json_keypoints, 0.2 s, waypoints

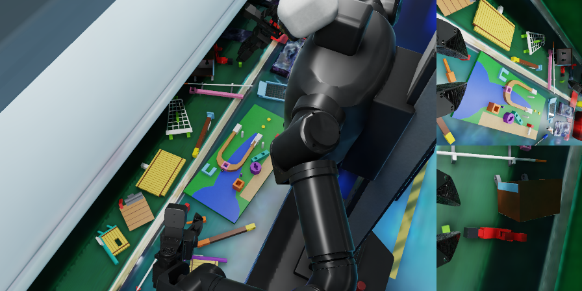R 428 -401 71, 54 16 -83, 29 -96 0, 34. L 233 324 190, 25 -78 -57, -95 -31 0, 30. Camera -68 731 1265, 26 -50 -83, -89 -46 0
{"right": {"points": [363.8, -420.0, 170.7, 420.7, -375.0, 71.4, 436.2, -426.6, 71.6]}, "left": {"points": [203.4, 417.7, 258.3, 209.5, 316.2, 189.7, 257.4, 331.7, 189.7]}}

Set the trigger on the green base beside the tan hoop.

{"right": {"points": [367.5, -427.9, 171.1, 425.9, -384.9, 71.8, 439.7, -436.9, 72.0]}, "left": {"points": [203.5, 417.8, 258.4, 209.7, 316.6, 189.7, 257.1, 331.7, 189.6]}}
